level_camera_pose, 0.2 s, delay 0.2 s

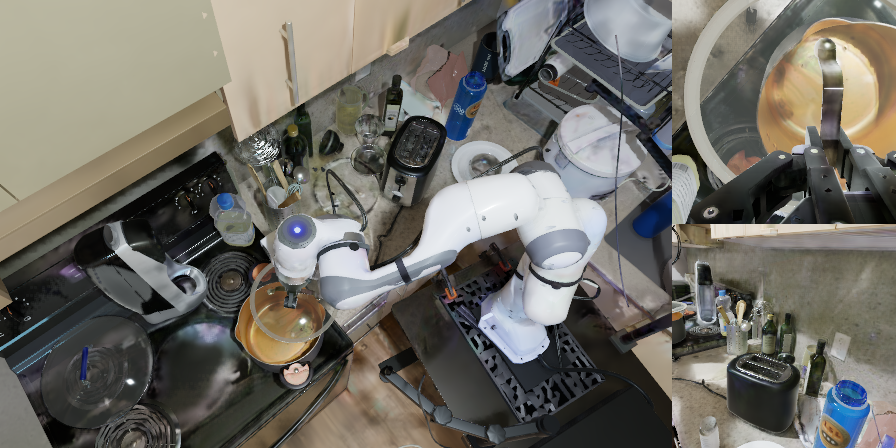R -97 1093 376, -8 100 1, -12 0 -99, 14. Camera 1344, 1 89 46, 100 -1 0
R476773344492600501488500401014

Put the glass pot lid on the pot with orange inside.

R471770338493600500497500400000
